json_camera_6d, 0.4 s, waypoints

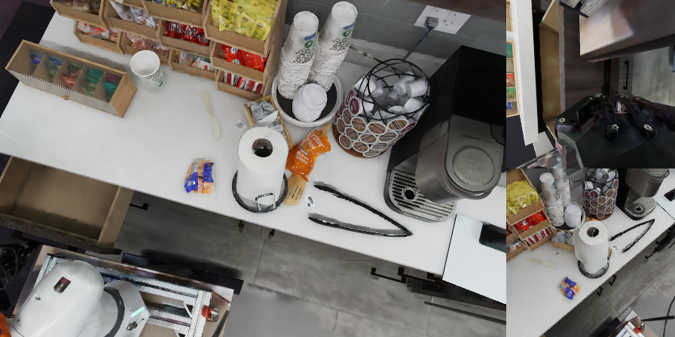R -710 248 1060, 44 -46 77, -16 80 58, 12. Camera 1177, 0 -27 -96
{"arm": {"position": [-0.710, 0.248, 1.060], "rotation": [0.881, 0.381, -0.281, -0.163, 0.801, 0.575], "gripper": 0.012}}

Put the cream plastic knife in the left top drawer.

{"arm": {"position": [-0.714, 0.250, 1.051], "rotation": [0.881, 0.379, -0.283, -0.165, 0.807, 0.567], "gripper": 0.036}}
